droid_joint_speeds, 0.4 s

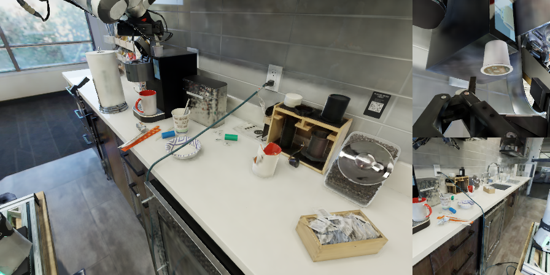R joints 8 8 19 -98 21 152 -33, 693 354 414, 56 51 -65, -68 74 -1, 68. Camera 248 -580 519, 54 66 -53, 78 -63 2

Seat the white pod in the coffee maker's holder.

[0.01, 0.28, 0.05, 0.24, -0.01, 0.00, -0.12, 0.23]
